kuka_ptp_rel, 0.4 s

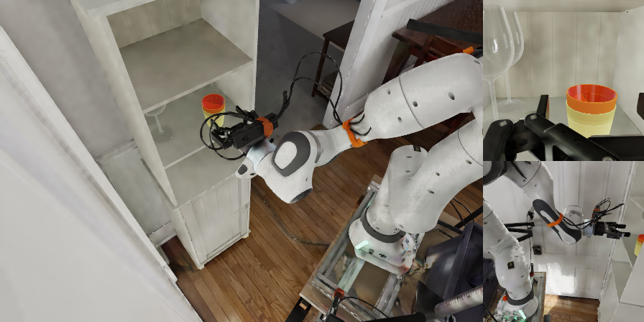R joints 23 -18 8 -154 -125 119 -33, 538 136 747, 97 -26 1, -26 -97 1, 88. Camera 99 598 1385, 37 -46 -81, -78 -63 0

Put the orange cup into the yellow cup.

PTP_REL {A1 0.04, A2 0.11, A3 -0.06, A4 0.19, A5 0.13, A6 0.09, A7 0.00}
GRIP(87.8)
